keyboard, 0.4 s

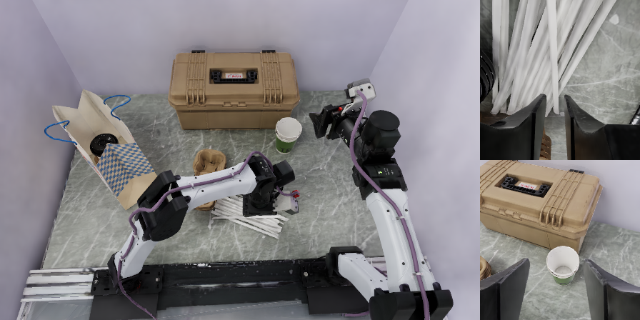R 226 599 512, -37 10 92, 93 0 37, 57. L 41 887 349, 9 100 -2, -2 -2 -100, 20. Camera 953, 1 86 52, 100 -1 0

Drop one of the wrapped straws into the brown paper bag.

L> d1 f25 x1
